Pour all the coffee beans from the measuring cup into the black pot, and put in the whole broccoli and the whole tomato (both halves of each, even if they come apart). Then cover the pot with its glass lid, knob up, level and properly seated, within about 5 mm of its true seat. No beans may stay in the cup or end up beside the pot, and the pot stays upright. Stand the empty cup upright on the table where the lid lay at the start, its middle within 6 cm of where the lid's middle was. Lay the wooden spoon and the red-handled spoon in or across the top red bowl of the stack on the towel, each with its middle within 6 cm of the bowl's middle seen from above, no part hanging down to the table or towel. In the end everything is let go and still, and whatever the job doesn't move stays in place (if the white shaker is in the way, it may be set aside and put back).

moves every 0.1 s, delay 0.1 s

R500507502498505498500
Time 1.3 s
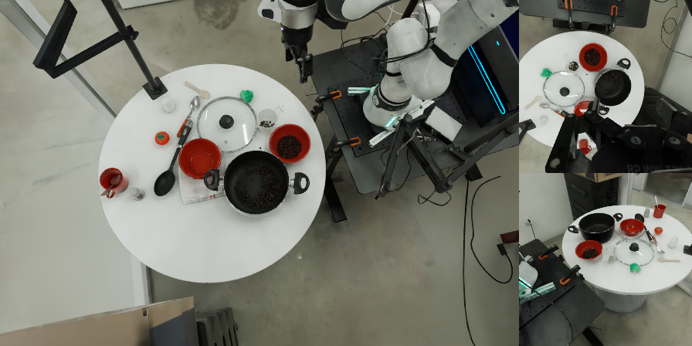C574 R526723379507596475534474410088e641664415

R500514504497509497500
R500524507494516494500
R499531509492521493500
R499535510490525492495
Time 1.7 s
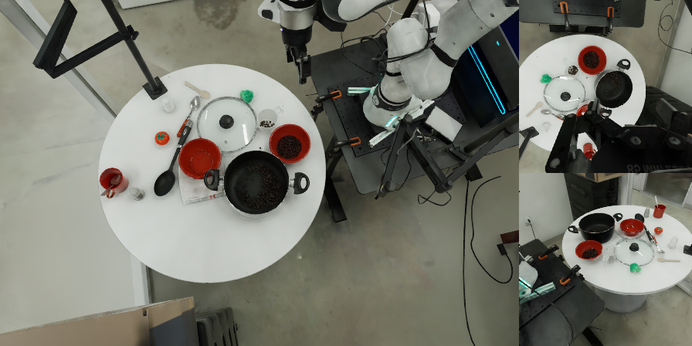C574 R527728381509595471523470407088e641664415

R499537511490526492495
R499537510490527492494
R499536510490527492500
R499536509490527491500
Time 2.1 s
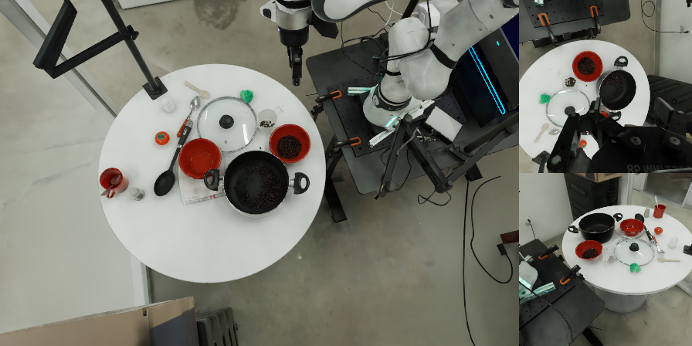C574 R527738384509592462500461408082e641664414

R499536510490527491500
R499536510490527491500
R499536510491527491500
R499536510491527491494
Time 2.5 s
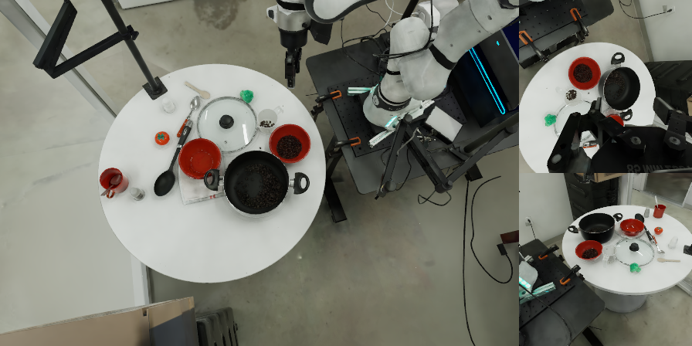C574 R527749387506587451473455415081e640664414

R498536511491527491494
R498536511490527491493
R498536512490528491500
R498537512491528491500
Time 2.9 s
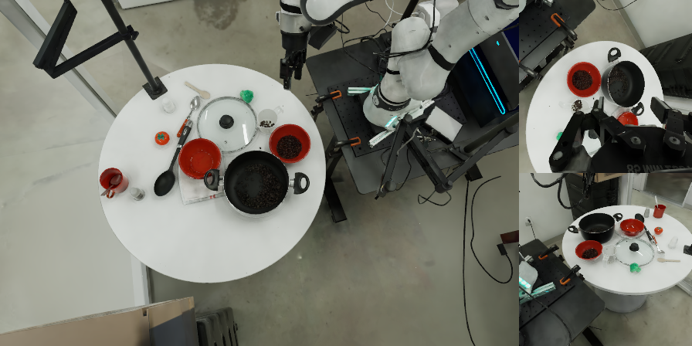C574 R527760390501582443449451429074e638663413

R498537512491527491500
R499536512491527491500
R499536513491527491500
R498537513491527490494
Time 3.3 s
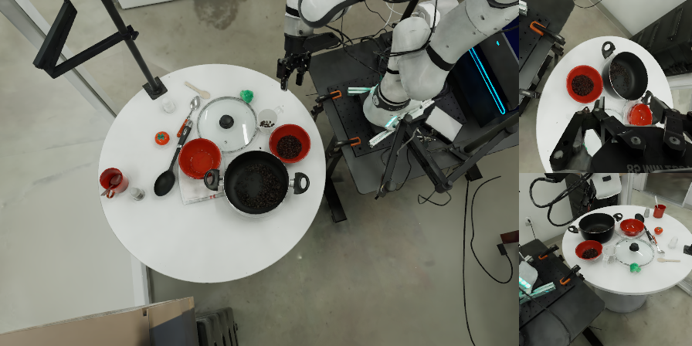C574 R527771394492577437429451449073e635662413

R498537514491527490494
R498537514491527490494
R498538515491527490500
R499538515491527490500
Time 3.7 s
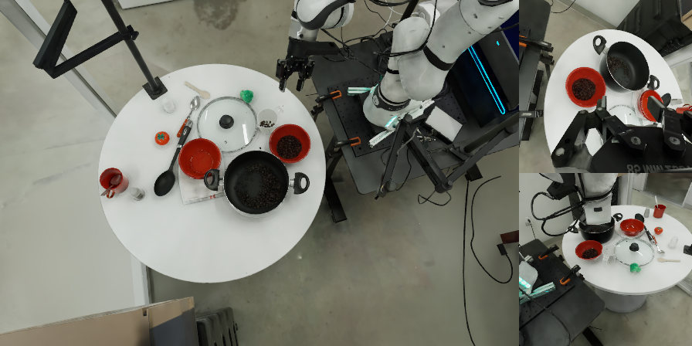C574 R527782397482572433415455474066e629661413

R499539515492527490500
R499539515492526490495
R498540514492525490495
R498540514492524490495
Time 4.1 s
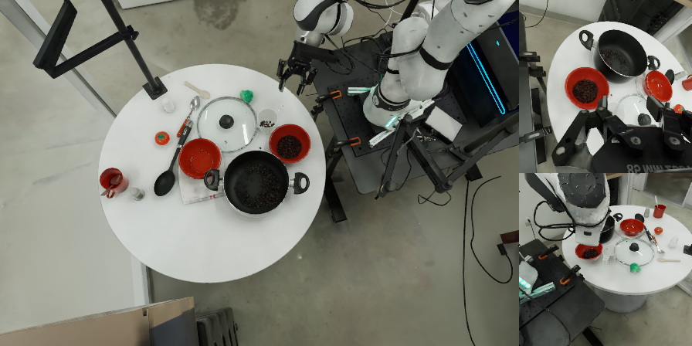C574 R527792401471567432407463503062e620660414

R498542515493524490500
R498543515493524490500
R498543516493524490500
R498543516493524490495
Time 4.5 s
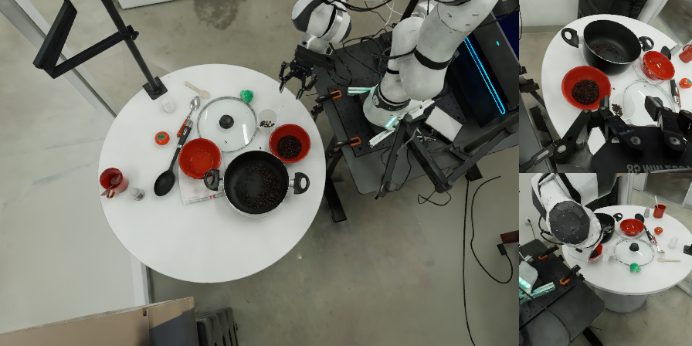C574 R527805405459565436409475533060e605661413

R497542515492523491495
R495540515492523492495
R494538515493521492500
R493530513494516494500
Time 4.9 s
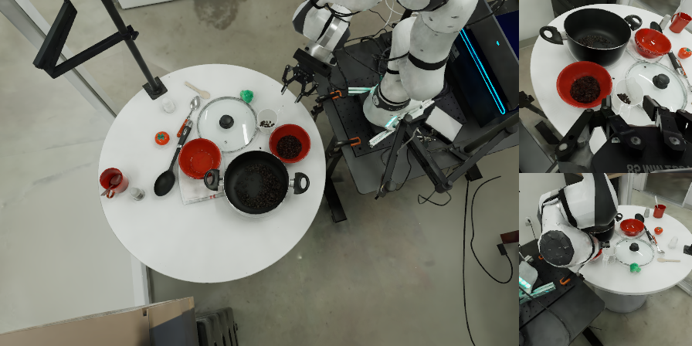C574 R528814407451564441417486554054e593664412

R493526512495514495500
R493521511496512496500
R493518509496512497500
R493515507496510497500
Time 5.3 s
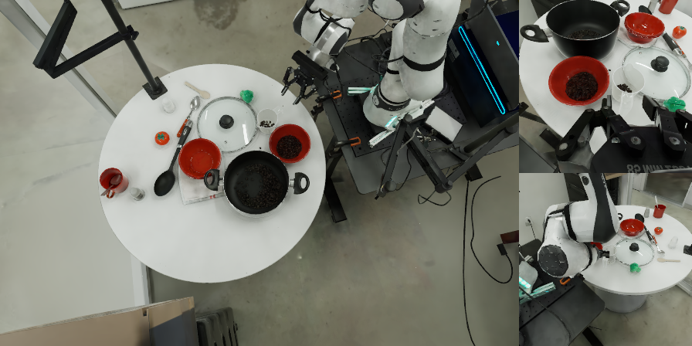C574 R528822410447565445424493565053e582668410

R493513506496509498500
R493511506496508498500
R493511506496509498500
R493510506496509498500
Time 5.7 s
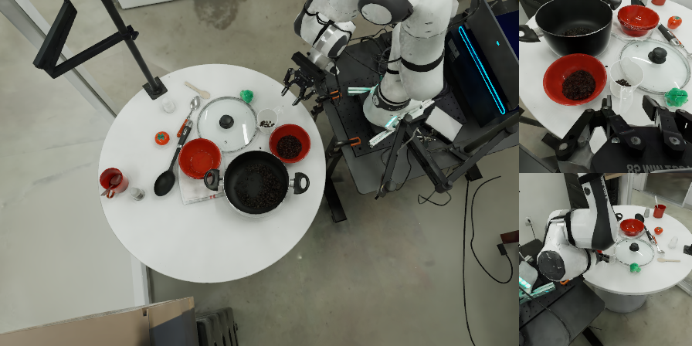C574 R528826412445565448430497571053e576671410

R494508505496507498500
R494505504497505499500
R493503503497504500500
R493501503498504501500
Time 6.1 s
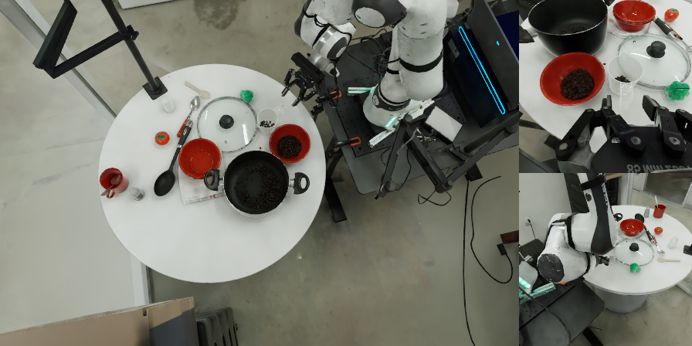C574 R528828412444565449432499574053e574672410

R493500502498503501500
R493499502498503501500
R493499502498502501500
R495499502
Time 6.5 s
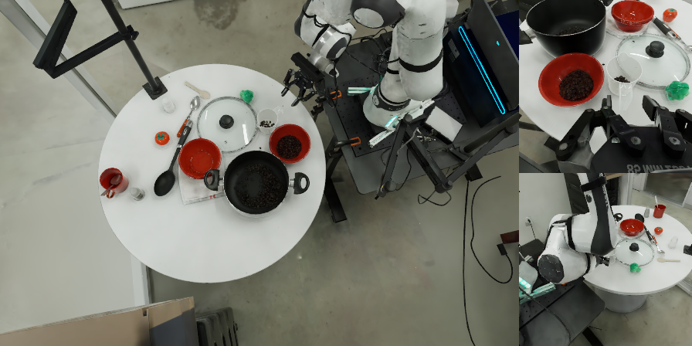C574 R527828412443565449433500575053e573672410

R497500502
hold
hold
hold
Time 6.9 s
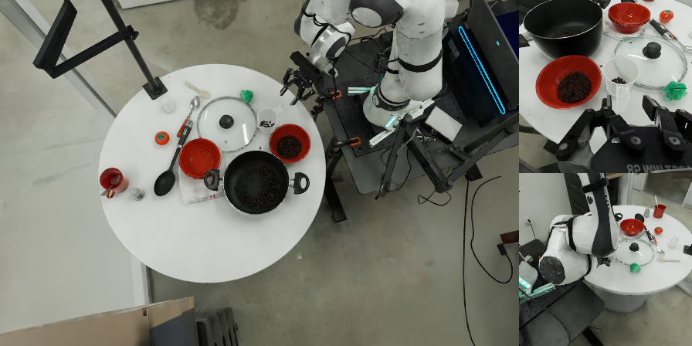C574 R526828413442564449434500575053e573673410

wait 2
R499502499
R497505498
R496508497
R496510497
R496511498
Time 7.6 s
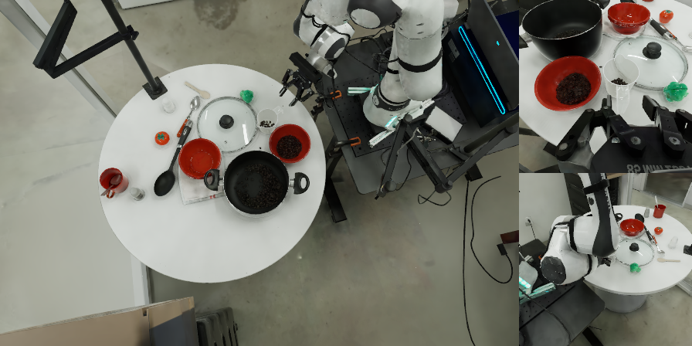C574 R525829412442564449435501576053e571674410

R497509499
R497509499
R497508498
R497509498
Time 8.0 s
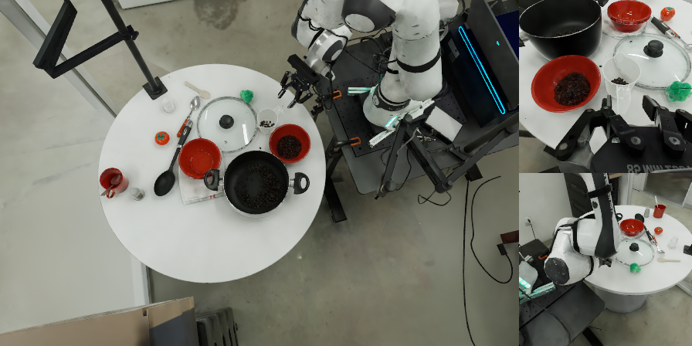C574 R524831411442564449435502576053e568676409

R497510497
R497510498
R497510498
R497510498
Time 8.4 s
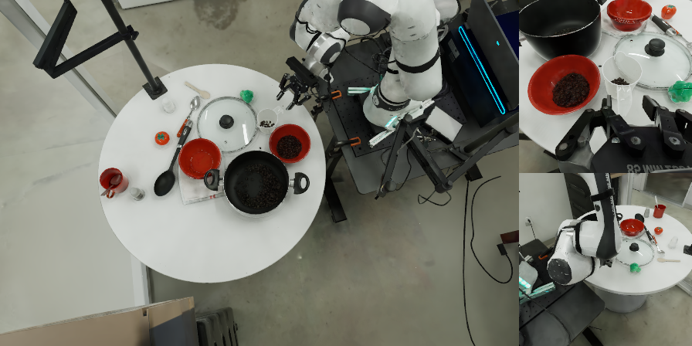C574 R523834410442564449435502576053e565678409

R497510498
R497510498
R497510497
R497510497
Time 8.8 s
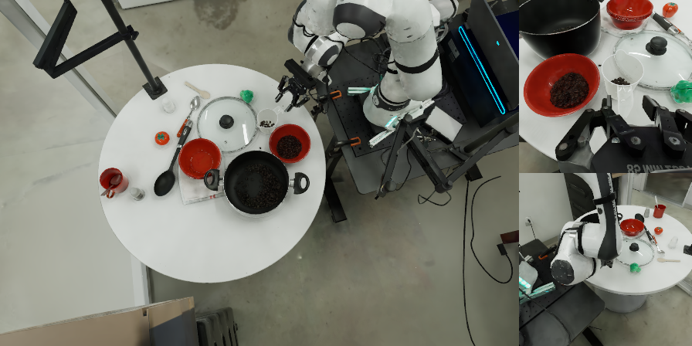C574 R522836410442564449436502576053e563680408

R497511497
R498508499502499501500
R498508499502499501500
R498508499503498501500
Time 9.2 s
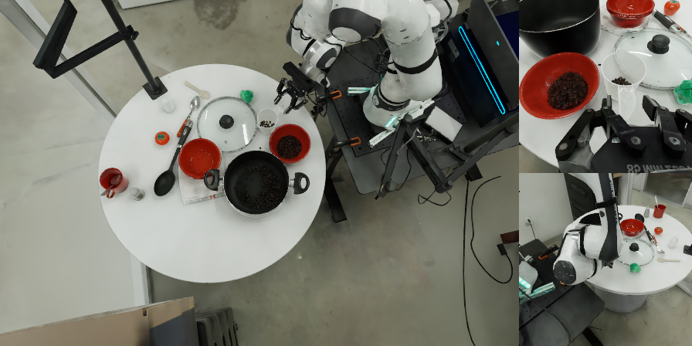C574 R521839409442564449436503577053e560683408

R498508498503498501500
R499506499502498501500
R500504499502498501500
R500502500502498501500
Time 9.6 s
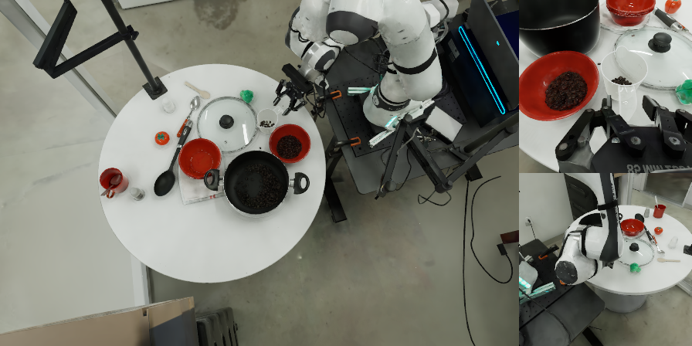C574 R520840408442564449436503577053e559684407

R501501501502498501500
R501500501502498501500
R501500500502498501500
hold
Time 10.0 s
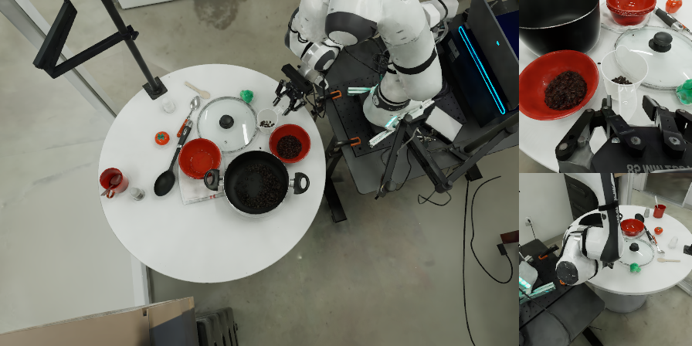C574 R520841408442564449435502576053e558684407

hold
hold
hold
hold
